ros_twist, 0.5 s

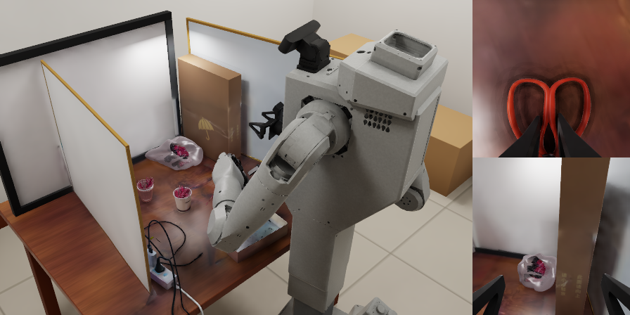R 440 -245 316, 100 1 5, 1 -100 2, 89. L 403 -147 14, -25 -39 -88, -84 54 0, 16. Camera -518 1233 1337, 48 -67 -56, -81 -58 0

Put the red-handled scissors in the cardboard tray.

right_twist: {linear: {x: 0.000, y: 0.000, z: 0.000}, angular: {x: 0.00, y: 0.00, z: 0.00}}
right_gripper: {position: 0.089}
left_twist: {linear: {x: -0.008, y: -0.010, z: 0.081}, angular: {x: 0.00, y: 0.00, z: 0.00}}
left_gripper: {position: 0.009}
